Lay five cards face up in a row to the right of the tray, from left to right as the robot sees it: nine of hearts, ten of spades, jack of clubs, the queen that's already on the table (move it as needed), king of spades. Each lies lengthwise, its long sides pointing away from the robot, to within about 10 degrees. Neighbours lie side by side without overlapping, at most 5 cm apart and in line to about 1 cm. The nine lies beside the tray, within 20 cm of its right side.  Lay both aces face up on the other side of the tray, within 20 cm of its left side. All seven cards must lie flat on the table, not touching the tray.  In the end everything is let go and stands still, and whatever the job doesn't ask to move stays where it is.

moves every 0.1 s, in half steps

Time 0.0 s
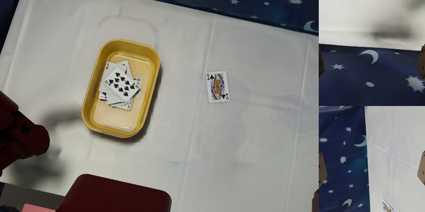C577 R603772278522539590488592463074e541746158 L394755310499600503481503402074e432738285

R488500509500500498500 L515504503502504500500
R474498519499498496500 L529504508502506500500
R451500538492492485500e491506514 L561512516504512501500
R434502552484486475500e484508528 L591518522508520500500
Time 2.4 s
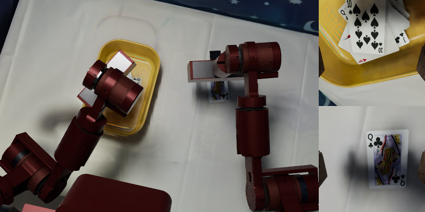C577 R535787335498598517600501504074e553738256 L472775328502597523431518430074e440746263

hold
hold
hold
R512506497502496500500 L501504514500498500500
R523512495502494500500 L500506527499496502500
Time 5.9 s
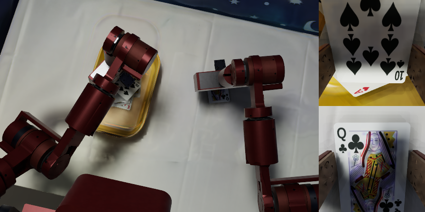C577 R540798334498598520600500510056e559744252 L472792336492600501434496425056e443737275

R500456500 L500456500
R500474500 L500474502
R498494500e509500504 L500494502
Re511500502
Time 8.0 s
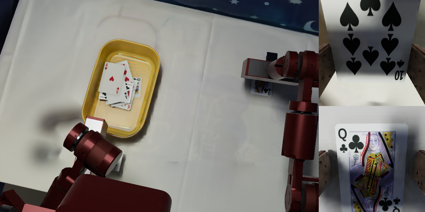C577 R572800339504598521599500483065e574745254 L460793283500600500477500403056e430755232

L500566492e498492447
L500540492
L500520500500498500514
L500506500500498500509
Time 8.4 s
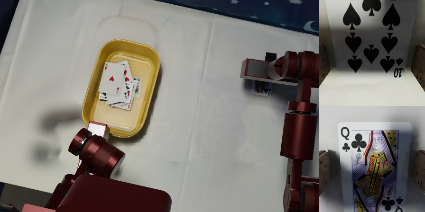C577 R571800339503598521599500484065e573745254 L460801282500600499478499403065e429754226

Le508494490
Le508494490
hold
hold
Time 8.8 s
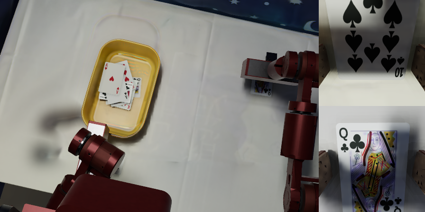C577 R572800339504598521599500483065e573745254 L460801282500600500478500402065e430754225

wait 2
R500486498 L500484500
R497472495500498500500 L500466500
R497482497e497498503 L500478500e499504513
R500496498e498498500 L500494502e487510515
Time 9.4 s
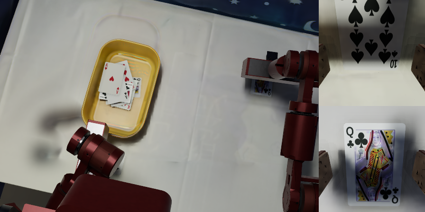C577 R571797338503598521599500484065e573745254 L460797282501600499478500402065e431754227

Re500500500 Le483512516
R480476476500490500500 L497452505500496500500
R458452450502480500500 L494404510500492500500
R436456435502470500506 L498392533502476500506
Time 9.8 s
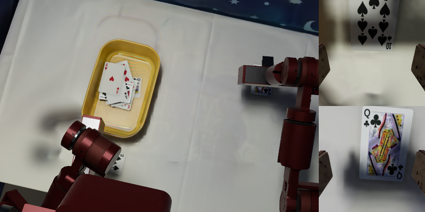C577 R566790331502597522600500495067e571748250 L459784284500600499484499401067e433753235

R422468428502464501506 L496396554502460500506
R416476429502464501500 L500432570500446500500
R410480431502462501500 L506460589502434500500
R406482434502462501500 L509484592502430500500
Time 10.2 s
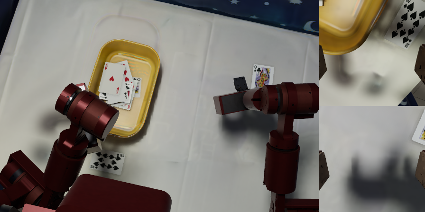C577 R547785317494597524597500523070e566753242 L459772300500600499529499404071e438749256

R405484436504462501500 L513498591500428500500
R404484442504462501500 L517508589500430500500
R400486441502460501500 L521514590502430500500
R399486444502460501500e483504490 L525518589500430500500
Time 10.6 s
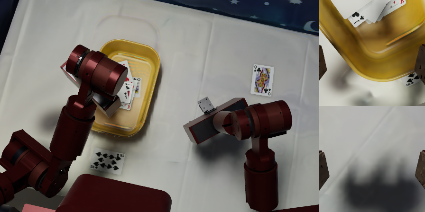C577 R526781304487596523586500550070e559755236 L463774319500600499575500434071e441743267

R399488446502462501500e487500497 L529520588500430500500
R399490448502460501500 L530522577502440500500
R398490452503462503500 L532522565500450500500
R395492455503462503500 L524520542500466500500
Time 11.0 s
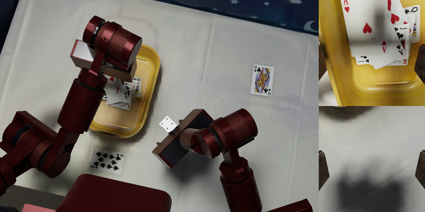C577 R504779294479595521568499573070e554755235 L470779334500600500596500472071e443736276

R393494457503460503500e474488512 L516518523502484500500
R392496460501460504500e476484520 L506512509500494500500
R393498463500460502500 L500502502
R390506468503462503500 L500500500
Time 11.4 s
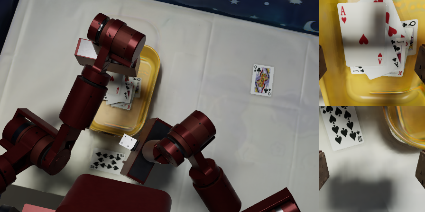C577 R481779285471595514544500590070e547751238 L471781336500600500597500477071e444735277

R389514473503462503500
R410534484500470502500e478480520
R431548494500480502500e492486520
R467542498500490502500
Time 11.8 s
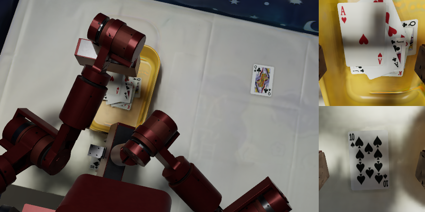C577 R464787282467594509525500597070e542748240 L471781336500600500597500477071e444735277

R487532499
R498518500
R502506500
hold
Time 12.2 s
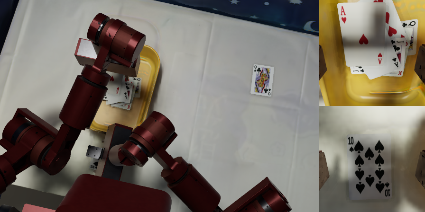C577 R463790282467594509524500597070e542749239 L471781336500600500597500477071e444735277

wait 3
R499516496500496500500 L498508492500498500495
R499532494500494500500 L494518485500498500495
R499536496 L491540486
R500536498 L486556491501500504500
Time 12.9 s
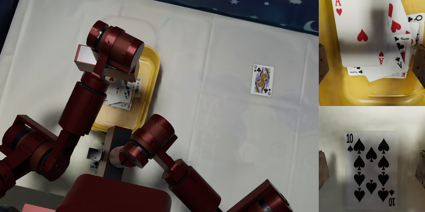C577 R463795282466594508522499598071e543750238 L470787334500600500597500477067e443738274

R500524498e512500509 L487546497
R500514498e514498515 L492530500e504504483
R502510501 L496518501e507500486
R502508500 L501514498
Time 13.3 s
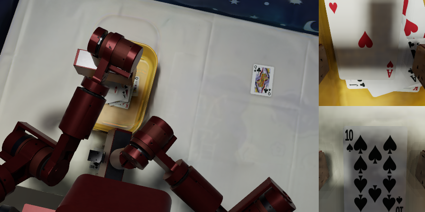C577 R463799281466594508522500598070e545750239 L468793334498600500597502477067e442740272

R500504500 L501510498
L500508498
L500504500
hold
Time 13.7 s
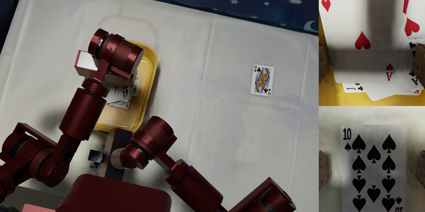C577 R463799281466594508522500598070e545750239 L468794333498600500597502477067e442740271

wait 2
R500506500 L502504500
R500512502 L502506500
R500510500 L500506500
R500506500 L500506500
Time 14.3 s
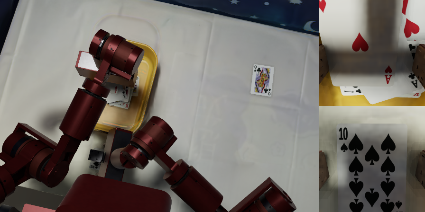C577 R463800282466594508521499598070e546751239 L469795333499600500597501477067e442740271

R500502500500500498480 L508504498
R500500500500500498480 L516500496
R500500500500500500492 L518500496
R502502500500500500495 L518500496
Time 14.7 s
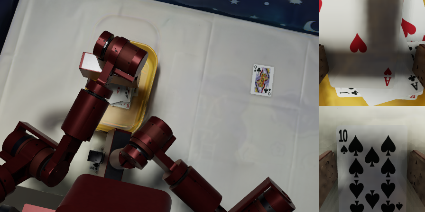C577 R462801281466594507521500598055e545750239 L471796333498600500597502478067e442740271

R500500502500500500495 L510490498
R500500502500500500495 L504482499
R500488500500500500505 L489484505501498498500
R500476500 L477490507
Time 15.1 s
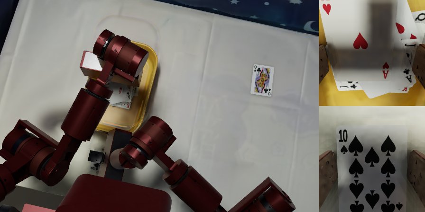C577 R463800281467594507521500598055e545750239 L471793333500600501597501478067e442740272

R500464500 L486502503
R500456500e503488520 L496510501e507496494
R500474500e504492518 L500510500e509494494
R500494500 L500508500
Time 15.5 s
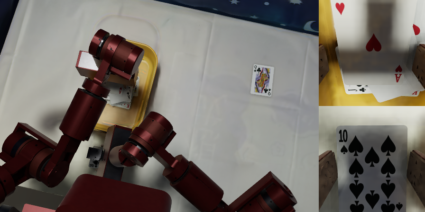C577 R463793282467594508522499598055e545748242 L469794334499600501598501478067e442740271

hold
hold
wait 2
R502484500 L500504500
R502468501 L500510500
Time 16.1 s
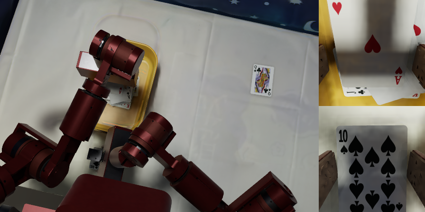C577 R463792281467594507522500598055e546748243 L469795334500600501598501478067e442740271

R521446511500510500500 L500510500
R540428521500520500500 L500506500
R564446538500534500500 L500502500500500500484
R587468556500546500500 L500500500500500500484
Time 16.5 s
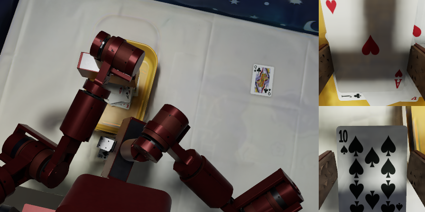C577 R473779287469594513541501591056e549747246 L470796334500600501598500478057e442740271

R595488564502550500500 L500500500500500500493
R592498567502548500500 L500500500500500500495
R592506569500548500500 L500500500500500500495
R591508571500550500500 L500500500500500500495
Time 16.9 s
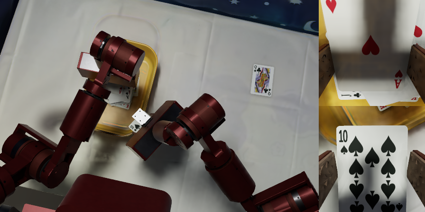C577 R493779302476594524571500570056e557749247 L470796334500600501598500478056e442740271

R589512574500552500500 L500488500500500500505
R587514572500550500500 L500476498
R585516575500550500500 L500464500
R584518577500550500500 L500456502
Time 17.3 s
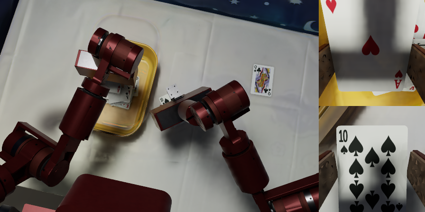C577 R511782317487594531593501538056e562749248 L469791334499600501598501478056e442740272

R582520579500548500500 L500472502
R580522580500548500500 L500492502
R576528581500548500500
R570534578500546498500
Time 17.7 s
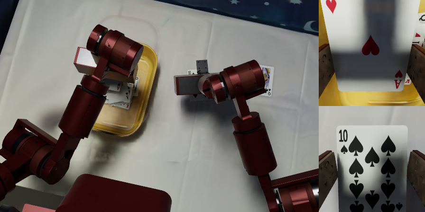C577 R529789335499594533600500502055e564746253 L469788334500600501598501478056e443739273

R555546569500538498500
R540556556502530500500
R521548530502516500500e484494502
R507534511e485500495
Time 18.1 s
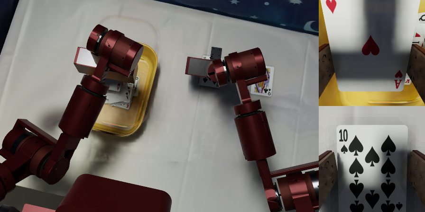C577 R536798345506594534599500484055e562742256 L469788334500600501598501478056e443739273

R499518502500502500514
R500506500500502500509
hold
hold
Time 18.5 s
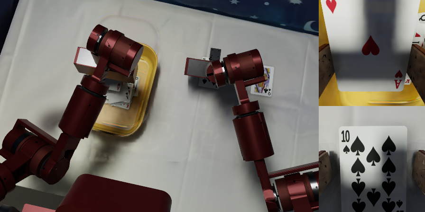C577 R536800345506594534599500483065e561742256 L469788334500600501598501478056e443739273

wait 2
R500490500 L498484500
R500480500 L496468501
R500462500 L469450517
R500446500 L444440532500502500500
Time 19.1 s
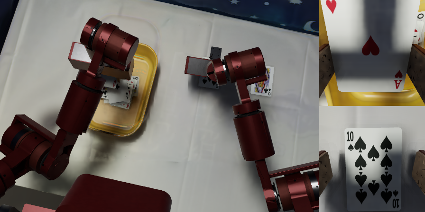C577 R536794344506594533598500483065e561742256 L465781336500600501597500477056e442738276

R500456502 L414464547500504500500
R500472502 L396488555498504499500e480492536
R500488500 L414536545e486500511
L441572530500500500500
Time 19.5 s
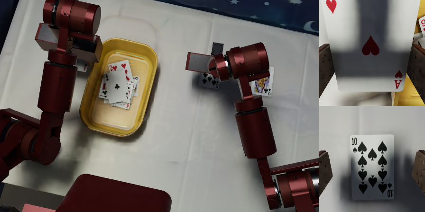C577 R536789344506594534598500483065e562740258 L447782346500600500597500475055e437737282

L466592514
L483602506
L494574499e508504482
Re489500496 L496544499e517494486
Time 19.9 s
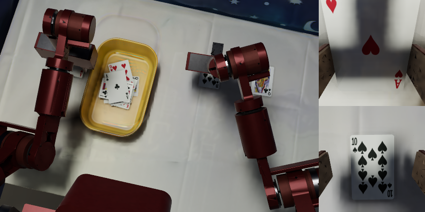C577 R536789345506594534598500483065e561740258 L443799347500600500597500475055e434741279

Re487500497 L503520497500500500514
L500506500500500500509
hold
hold
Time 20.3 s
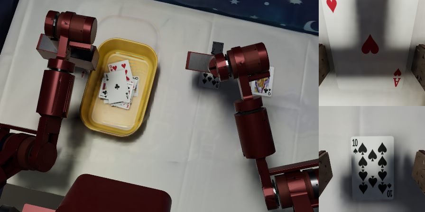C577 R536789345506594534598500483065e560740257 L444801347500600500597500475065e435741278

hold
hold
L500486500
L500470500
L503434497
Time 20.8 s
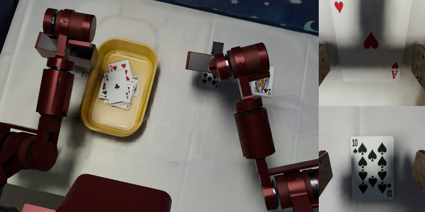C577 R536789345506594534598500483065e560740257 L443796347500600500597500475065e437739279

L507404496
L524398488500490500506
L541402480500482500506
L568440466500474500500
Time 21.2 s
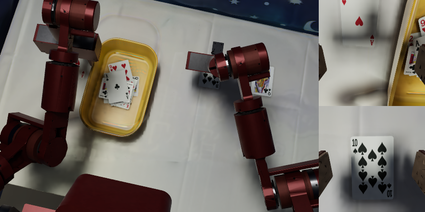C577 R536789345506594534598500483065e560740257 L450777344500600500599500485070e442734280

L586476455500466500500
L591518448500466500500
L589544448500466500500
L563566461500476500500
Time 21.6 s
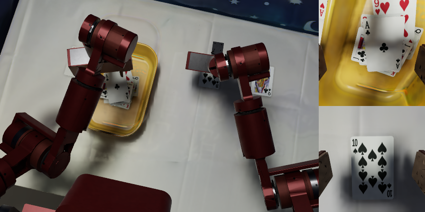C577 R536789345506594534598500483065e560740257 L468781333500600500599500511070e443737275

L536578477500488498500
L516562488500494500500
L503538497
L500524500
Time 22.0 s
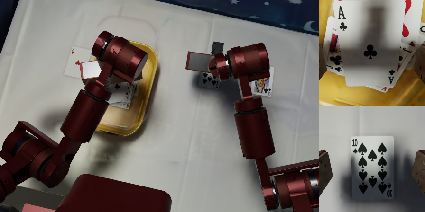C577 R536789345506594534598500483065e560740257 L472792331500600500599500515071e442740271

L500516498
L500510500
L500508500
hold
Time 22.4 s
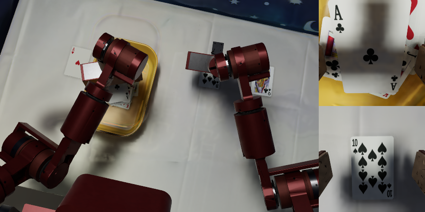C577 R536789345506594534598500483065e560740257 L472794331500600500599500515071e442741270

hold
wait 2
L500508500
L500516500
L500512500
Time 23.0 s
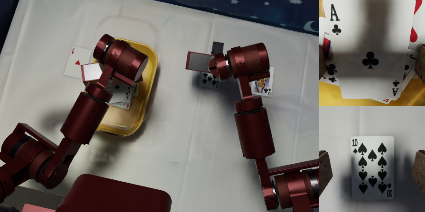C577 R536789345506594534598500483065e560740257 L472796331500600500599500515071e441741270

L500508500
L500504500500500500480
L500500500500500500480
L500500500498500500492
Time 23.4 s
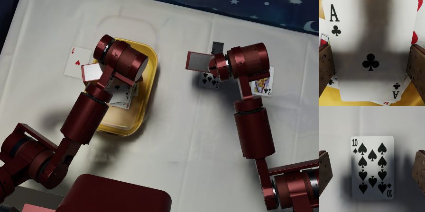C577 R536789345506594534598500483065e560740257 L472797331500600500599500515056e441741270

L500500500498500500495
L500500500500500500495e507496494
L500500500500500500495e506498492
L500488498500500500505
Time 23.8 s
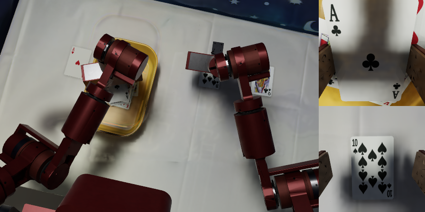C577 R536789345506594534598500483065e560740257 L472796331500600500599500515056e442740270

L500476498
L500464502
L500456502
L500472502
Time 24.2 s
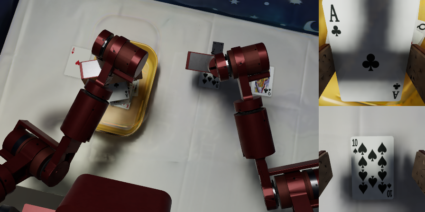C577 R536789345506594534598500483065e560740257 L472790331500600500599500515056e442740271

L500492502
hold
hold
L498486499
L496474499
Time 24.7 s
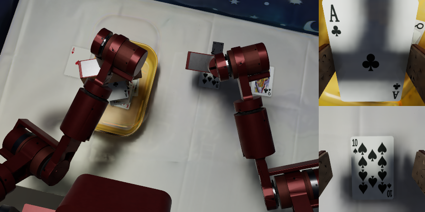C577 R536789345506594534598500483065e560740257 L472787331500600500599500515056e442740272

L469460497500512500500
L442450491500522500500
L417462487500526500500e492512485
L399474482500532500500e488516482
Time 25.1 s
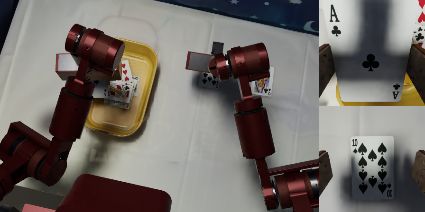C577 R536789345506594534598500483065e560740257 L458778329500600501600500496056e440742271

L399498480498532500500
L405516481498530500500
L427550486500522500500e474530467
L449580491500514500500e489524451
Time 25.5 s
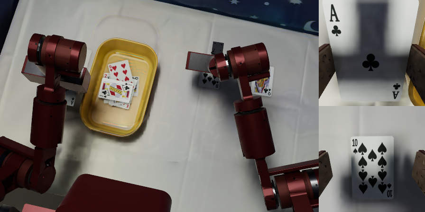C577 R536789345506594534598500483065e560740257 L440785326500600501597500476055e433748267

L471586492498506500500
L486584495
L495558497
L497534497e514496480
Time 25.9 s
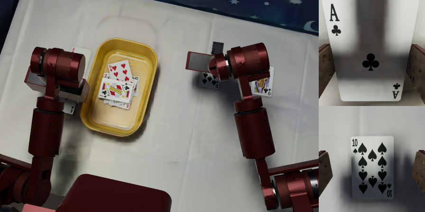C577 R536789345506594534598500483065e560740257 L438799325500600500597500474055e431752260

L498518499500502500514e522490487
L501506498500502500509
hold
hold
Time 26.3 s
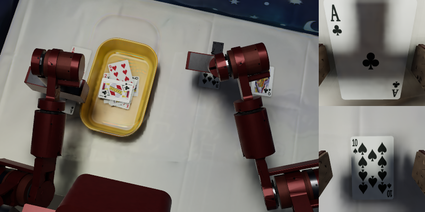C577 R536789345506594534598500483065e560740257 L438801325500600500597500474065e433751259

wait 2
L500488500
L500472500
L504438501500504500500
L506412501500508500500
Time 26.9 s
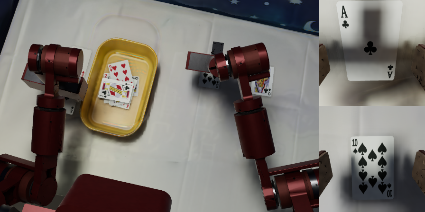C577 R536789345506594534598500483065e560740257 L438792325500600500596500472065e435749262

L522406505500526500506
L534412506500544500506
L549438509500562500500
L558466509502574500500
